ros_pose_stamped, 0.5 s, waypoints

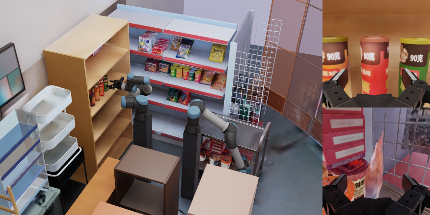R 408 -649 -959, 79 58 -21, 59 -81 0, 85. L 107 671 -159, -2 100 0, 100 2 0, 82. Camera -2856 -1071 2003, 75 30 -59, 37 -93 0
right_pose: {position: {x: 0.4078, y: -0.6490, z: -0.9593}, orientation: {x: -0.739, y: -0.242, z: -0.597, w: 0.196}}
right_gripper: {position: 0.0850}
left_pose: {position: {x: 0.1072, y: 0.6714, z: -0.1585}, orientation: {x: -0.496, y: -0.504, z: -0.495, w: 0.505}}
left_gripper: {position: 0.0821}

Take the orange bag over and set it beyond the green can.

right_pose: {position: {x: 0.4201, y: -0.6311, z: -0.9588}, orientation: {x: -0.740, y: -0.239, z: -0.598, w: 0.194}}
right_gripper: {position: 0.0620}
left_pose: {position: {x: 0.1072, y: 0.6716, z: -0.1587}, orientation: {x: -0.495, y: -0.504, z: -0.495, w: 0.505}}
left_gripper: {position: 0.0823}
